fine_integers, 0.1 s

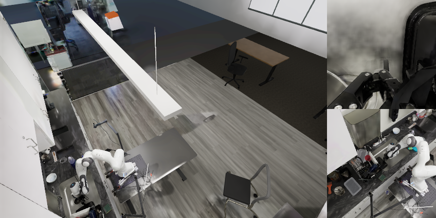R 558 14 31, 2 32 -95, 1 95 32, 46. Camera 81 1093 2381, -38 -58 -72, -84 54 0
55811,1373,3103,232,30871,5064,4579

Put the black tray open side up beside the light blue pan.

56061,1931,2805,-1,31004,5459,4621
